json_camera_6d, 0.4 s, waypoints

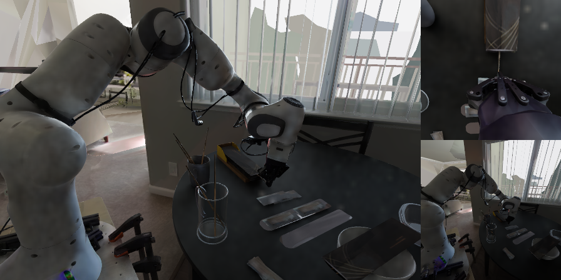R 224 165 932, -9 82 57, 91 -16 38, 0. Camera 562, 1 -92 -39
{"arm": {"position": [0.224, 0.165, 0.932], "rotation": [-0.399, -0.550, 0.734, 0.913, -0.159, 0.376], "gripper": 0.000}}

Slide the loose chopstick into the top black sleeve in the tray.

{"arm": {"position": [0.227, 0.171, 0.930], "rotation": [-0.400, -0.527, 0.750, 0.913, -0.157, 0.377], "gripper": 0.000}}
